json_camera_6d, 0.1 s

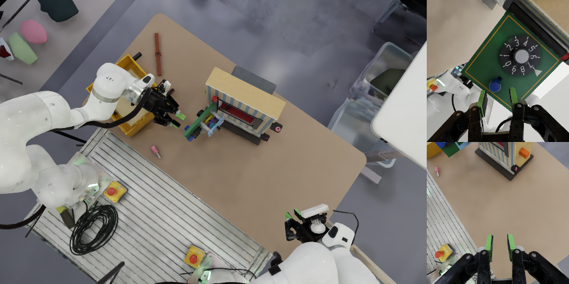R 263 242 935, -26 -32 91, 94 -29 17, 23. L -130 -80 1091, 83 56 7, 47 -61 -63, 37. Camera 1267, 0 -14 -99
{"right": {"position": [0.263, 0.242, 0.935], "rotation": [-0.206, -0.903, -0.378, 0.942, -0.287, 0.173], "gripper": 0.023}, "left": {"position": [-0.130, -0.080, 1.091], "rotation": [0.308, -0.557, 0.772, 0.474, -0.614, -0.632], "gripper": 0.037}}

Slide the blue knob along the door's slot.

{"right": {"position": [0.263, 0.242, 0.935], "rotation": [-0.206, -0.903, -0.377, 0.942, -0.287, 0.172], "gripper": 0.023}, "left": {"position": [-0.129, -0.073, 1.090], "rotation": [0.285, -0.577, 0.765, 0.467, -0.614, -0.637], "gripper": 0.037}}
